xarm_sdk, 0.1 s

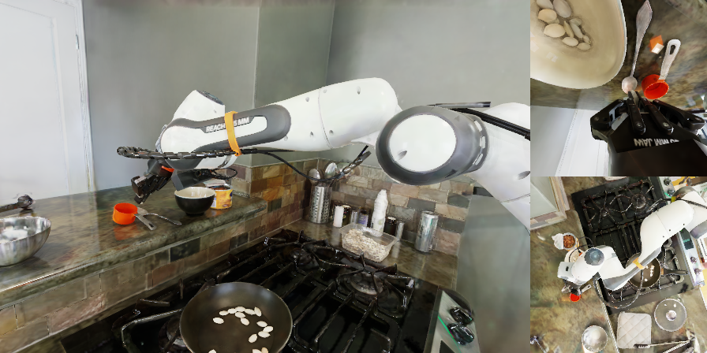R 900 172 221, 57 20 -80, -33 94 0, 12. Camera 225 489 444, 61 -77 -20, -77 -63 7
arm.set_servo_cartesian([899.6, 171.7, 220.5, -179.7, 37.0, -160.4])
arm.set_gripper_position(112)

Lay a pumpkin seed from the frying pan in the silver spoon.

arm.set_servo_cartesian([910.6, 171.5, 199.5, -178.7, 38.1, -159.8])
arm.set_gripper_position(0)
